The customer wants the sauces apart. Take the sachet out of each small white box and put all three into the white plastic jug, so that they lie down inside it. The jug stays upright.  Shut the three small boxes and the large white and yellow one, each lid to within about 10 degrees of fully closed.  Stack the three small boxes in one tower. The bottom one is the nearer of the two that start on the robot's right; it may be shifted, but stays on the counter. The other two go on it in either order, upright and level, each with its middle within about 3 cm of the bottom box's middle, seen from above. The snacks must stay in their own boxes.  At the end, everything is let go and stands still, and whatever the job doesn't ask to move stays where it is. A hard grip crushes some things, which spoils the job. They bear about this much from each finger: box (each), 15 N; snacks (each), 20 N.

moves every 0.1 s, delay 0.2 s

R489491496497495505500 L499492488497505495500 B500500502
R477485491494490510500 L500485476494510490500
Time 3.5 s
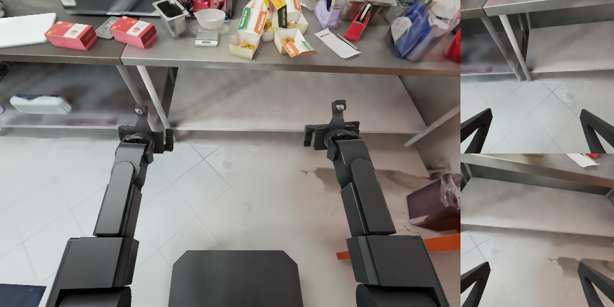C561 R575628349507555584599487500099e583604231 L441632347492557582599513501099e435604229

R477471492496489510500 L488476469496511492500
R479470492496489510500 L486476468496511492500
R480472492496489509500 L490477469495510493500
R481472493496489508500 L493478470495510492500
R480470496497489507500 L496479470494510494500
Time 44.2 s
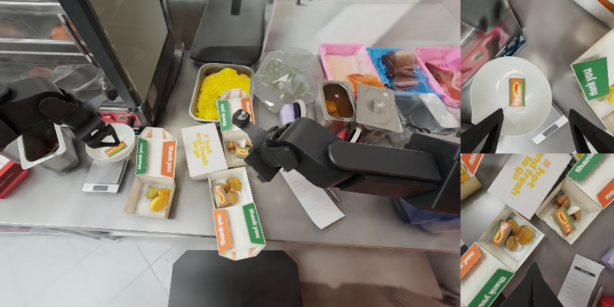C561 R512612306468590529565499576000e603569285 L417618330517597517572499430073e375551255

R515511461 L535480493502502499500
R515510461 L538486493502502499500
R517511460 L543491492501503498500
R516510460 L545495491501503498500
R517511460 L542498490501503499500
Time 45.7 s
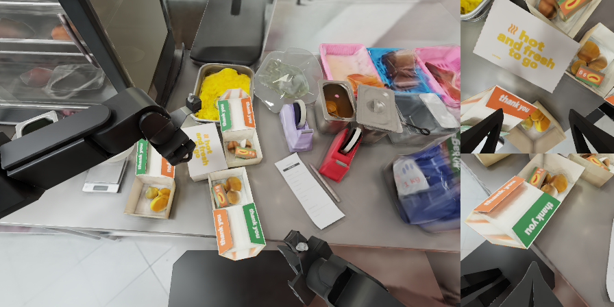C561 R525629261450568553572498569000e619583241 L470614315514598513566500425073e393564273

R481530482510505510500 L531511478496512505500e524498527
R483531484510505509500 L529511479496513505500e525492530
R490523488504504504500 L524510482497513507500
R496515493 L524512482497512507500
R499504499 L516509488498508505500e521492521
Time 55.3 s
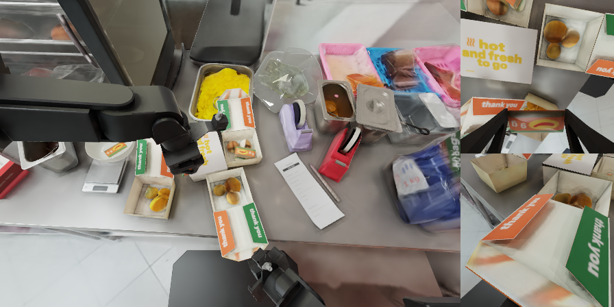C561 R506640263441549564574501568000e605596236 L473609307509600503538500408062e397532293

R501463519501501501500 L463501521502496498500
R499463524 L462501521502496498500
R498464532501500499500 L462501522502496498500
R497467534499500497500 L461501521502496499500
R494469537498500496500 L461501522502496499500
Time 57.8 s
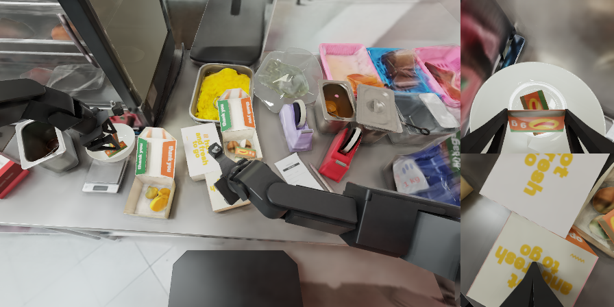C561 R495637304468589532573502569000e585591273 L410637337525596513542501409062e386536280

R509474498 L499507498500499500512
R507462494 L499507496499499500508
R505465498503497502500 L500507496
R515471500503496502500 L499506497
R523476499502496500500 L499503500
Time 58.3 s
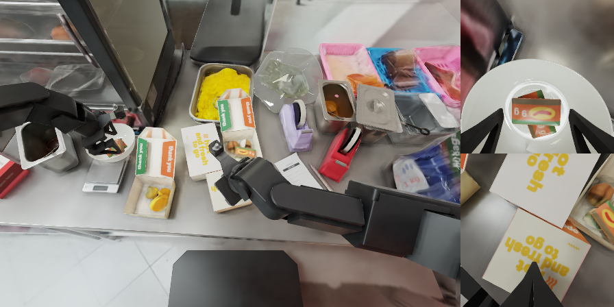C561 R497630301470590530573502568000e586590274 L409639337523596512542501409073e386538280

R525477498502497500500
R519478501502497501500 L502501500
R514481500502497501500 L502501499
R514484502502498501500 L502501500
R513486502e515483508 L502501500
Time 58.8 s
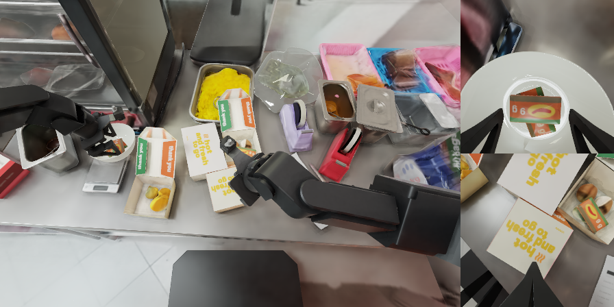C561 R504622299468590529569501572000e595585274 L409640336523597512543501410073e386538280

R511488503e512484510
R509489502503497499500
R507493497501497500500
R509493496
R511492499
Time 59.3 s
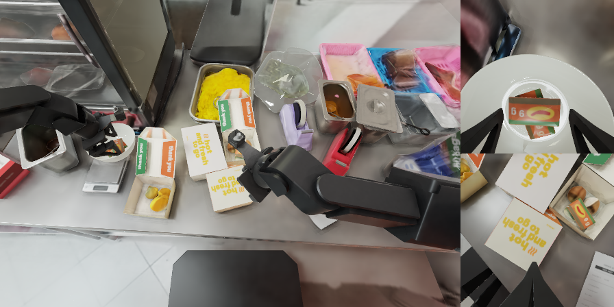C561 R508618300466589530568501573000e599581276 L409640336523597512543501410073e386539280

R509492499501498500500
R507493501e508488507
R506494502e505489508
R504495502
R504497499
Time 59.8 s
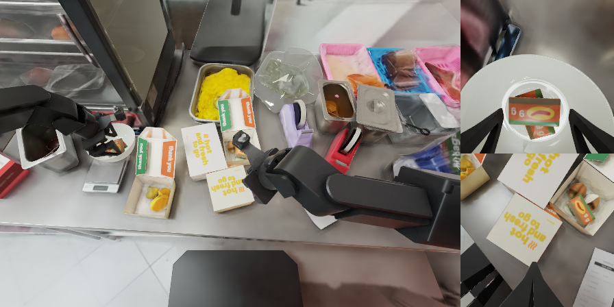C561 R510616299466589530567501574000e602579276 L409640336523597512543501410073e386539280

R504497498
R504497499
R503497500
R502498501
hold
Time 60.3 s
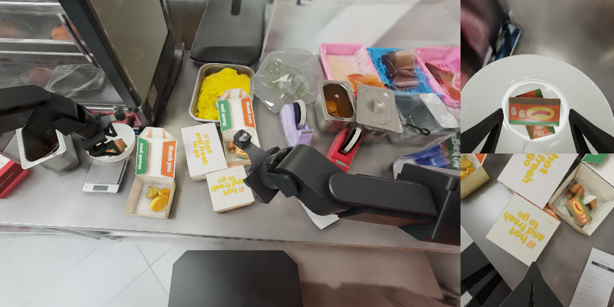C561 R511616299466589529567501574000e602578277 L409640336523597512543501410073e386539280

hold
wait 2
R509499499500500500524 L500485500
R518497498501501501524 L501470500
R525496499502502501518 L504458503
R517498497 L501463507503501499500
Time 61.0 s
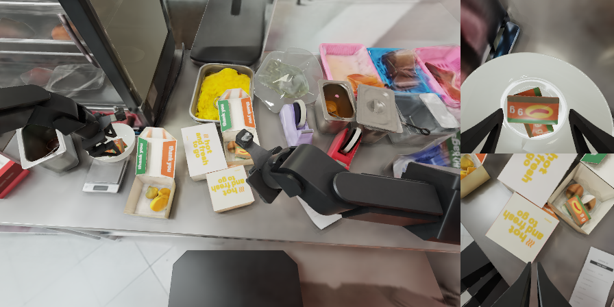C561 R513615299466589530566501575013e605576277 L409639335522597510543499410073e386538280

R514496498 L510468505502501499495
R516495498501501503500 L520468500501501500495
R523495499501502502500 L525462502502502499492
R519500496 L519469503502502498492
R519498495500501502500 L520475503502502499492
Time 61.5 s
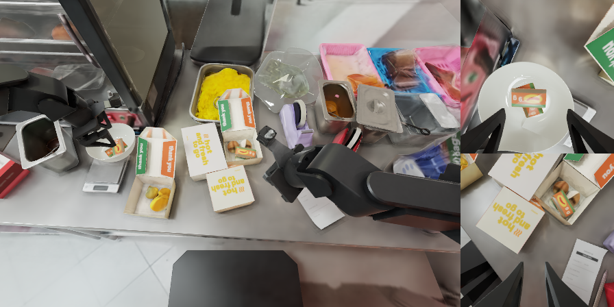C561 R522612299464587533567499574023e615570272 L413624335522597509544499410068e381531276

R525496494501501503500 L524475500501501500492e496496494
R527498496 L521477501502502499494e496497494
R526499495500502501500 L527481501503501497500
R524495494501501504500 L529488496
R539495494501503501500 L539489494
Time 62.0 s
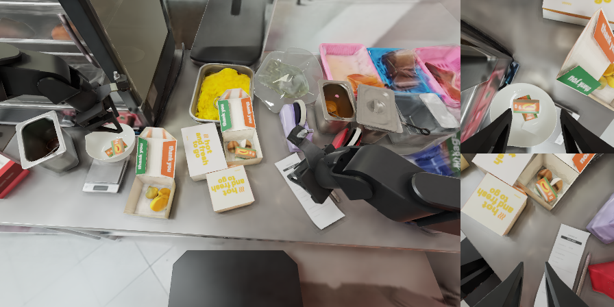C561 R534610299463586536568499573023e627561263 L423613336523597511543500410054e380528274

R542496496502503501500 L542491497500503499500
R533496495502502502500 L546494499501503498500
R529498495 L548496499501504498500
R521498496500501501500e511485480 L545497497500503499500
R517499498e508489483 L544500496
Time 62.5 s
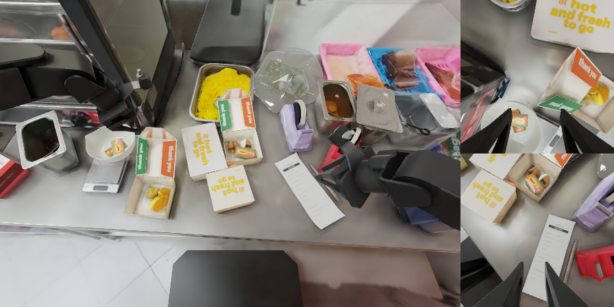C561 R550606297460583539569500572023e638547252 L438611335522597512545501411054e382529278

R511503498 L545501494500503498500e515515514
R506503500 L544502493499503498500e516517514
R501504500 L543502495500503499500
R501504499 L543501496500504500500
R501504499 L543502496500506500500
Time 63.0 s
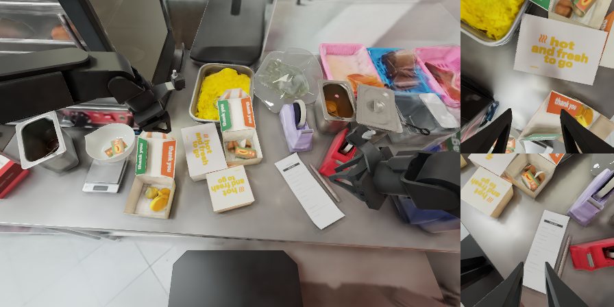C561 R555605296459582540569500572023e641541246 L457611335522597511545500411054e390535285

R501504499 L542505495500508500500
R501503500 L539508495500509502500
R501502501 L537510496499510503500
R501502501 L536513497499513504500
L533513500500514505500e535511519
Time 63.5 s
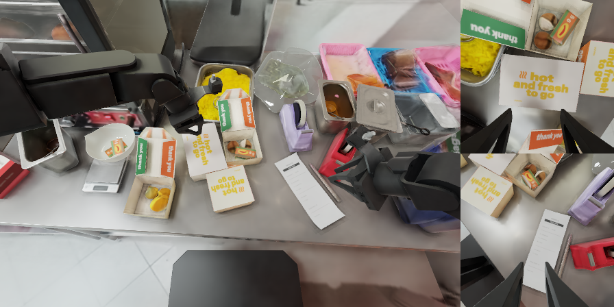C561 R555605296459582540570500572023e641542246 L480613333523597508533500406054e403540295

L532513502500516506500e537509519
L533514501499517505500
L532515503500517506500
L529516503501518507500
L524515506501515507500
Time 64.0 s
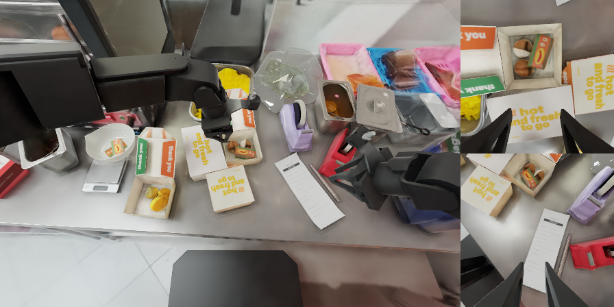C561 R555605296459582540570500572023e641542246 L496619332518598501505500400054e419543304

L518513509502511506500
L512512509502509505500
L504507507501504503500
L500507508502501502500
L497509506
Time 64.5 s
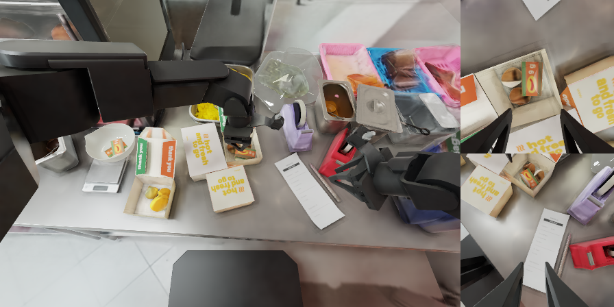C561 R555605296459582540570500572023e641542246 L507626331511599497481499402054e436545309

L498512504
L500511501
L500511498
L499511498
L498511499
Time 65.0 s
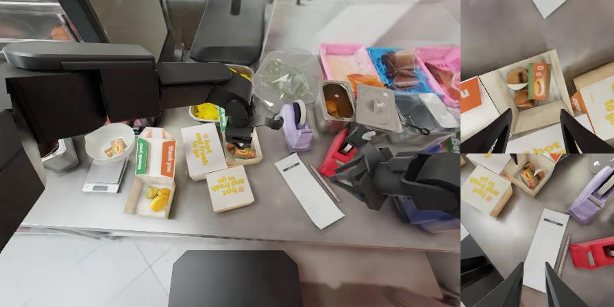C561 R555605296459582540570500572023e641542246 L508629333511599499481501402054e439546310

L499511499
L498509499
L499505499
L498503500
L499503499
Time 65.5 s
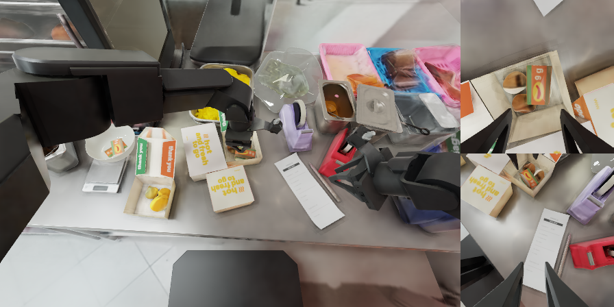C561 R555605296459582540570500572023e641542246 L508633333511599499481501402054e440548309

L499503500
L499503499
L499502500
hold
hold
hold
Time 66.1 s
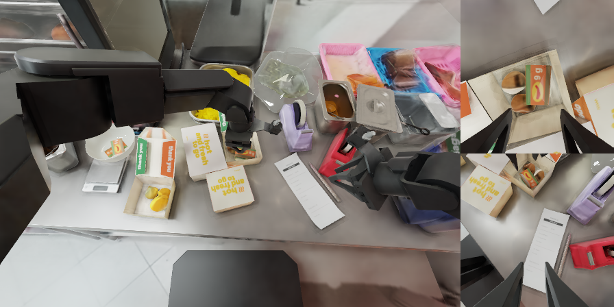C561 R555605296459582540570500572023e641542246 L507633333510600499481501402054e441548309

hold
L501510500500501501500
L502521499
L502526497
L499525496
L497519500
L498515501
L499509499
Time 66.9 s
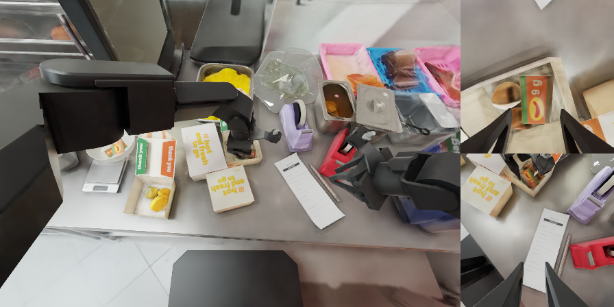C561 R555605296459582540570500572023e641542246 L508642332509600499479501402054e445552309

L499505498
L499505497
L499505497
L499505497499500500495
L499505497499500500495
L499505497499499500492
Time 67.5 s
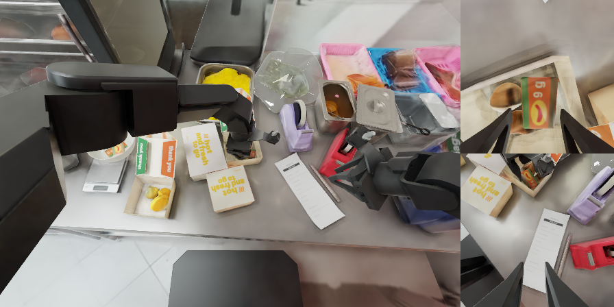C561 R555605296459582540570500572023e641542246 L508644333509600499479501402053e446553308

L498505497499499500495
L498505496499499500492
L498505496499500500492
L498505496499500500492
L498505496499500501492
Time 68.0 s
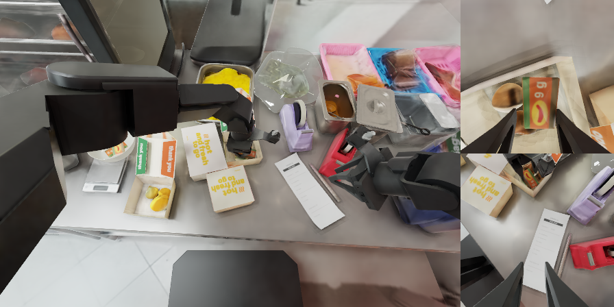C561 R555605296459582540570500572023e641542246 L508644333509600499480501402041e446553308

L498505496499500501492
L498505496499500500492
L498505496499500500495
L498505496499500501495
L497496498499500501506
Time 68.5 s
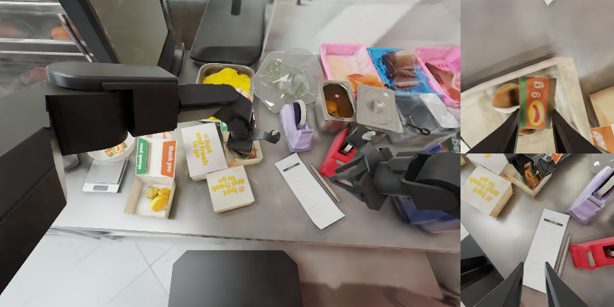C561 R555605296459582540570500572023e641542246 L508644333509600499480501402035e446553308

L498487500
L499473502
L502460505
L501449511503500497500e478480504
L504444513503500496500e478478504
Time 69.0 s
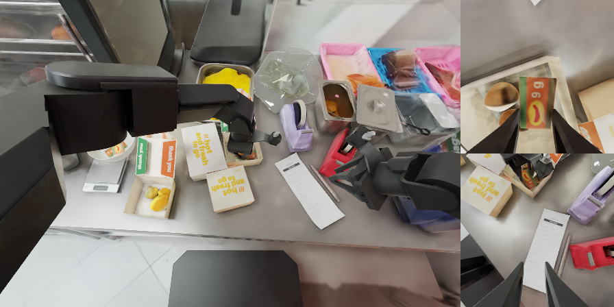C561 R555605296459582540570500572023e641542246 L508642330506600496479497402035e446552308

L506461509502500496500
L505477509503501497500
L504486507502500498500
L503487507
L503487507502500498500
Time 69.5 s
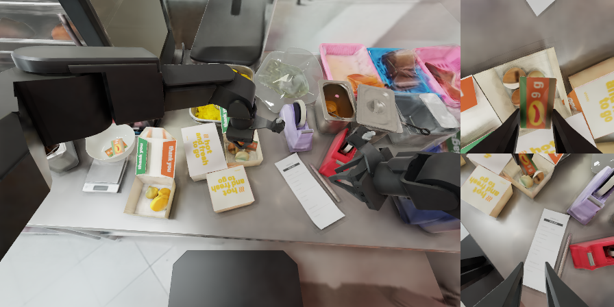C561 R555605296459582540570500572023e641542246 L507630332507600496480498402035e440547309

L503487506502501498500
L502488507
L500492506
L499498502
hold
hold
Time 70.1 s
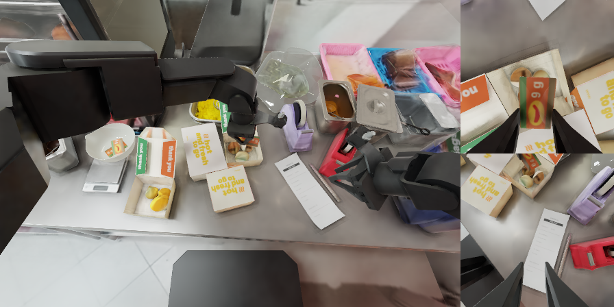C561 R555605296459582540570500572023e641542246 L508626333508600498479500402035e439545310

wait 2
L491489500500498499500
L481477500500497498500
L473470504501497498500
L481477505501497499500
L483481501501498498500
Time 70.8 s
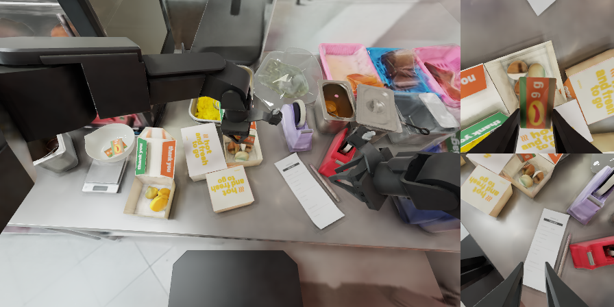C561 R555605296459582540570500572023e641542246 L503621332510599497481499402035e433543309

L479482498500498498500
L472481499501497498500
L464483504502495498500
L464490501500495498500
L465495500500495498500e468501483
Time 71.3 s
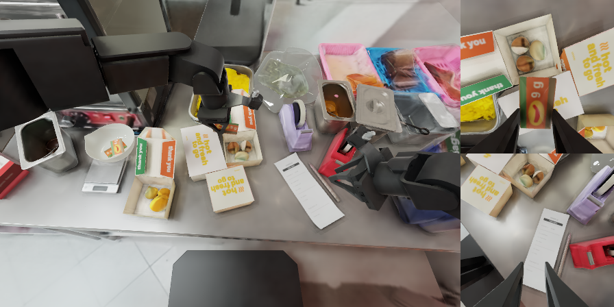C561 R555605296459582540570500572023e641542246 L489611334513599499489501401035e417537304

L466497501500495498500e470503482
L466501499500495497500
L463508496499496499500
L462507496499496499500
R491505511498505500500 L463505498500495498500
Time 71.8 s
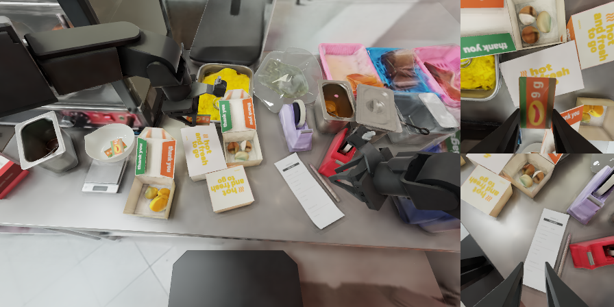C561 R555605296459582540570500572023e641543246 L473607335517599501497502400035e403535297

R483509523496510500500 L463505498499495498500
R470509530497509503500 L462506497499495499500
R471506533497509502500 L462506499499494499500
R478505537498511500500 L460506499499494499500
R476505537498511501500 L458507501499494500500
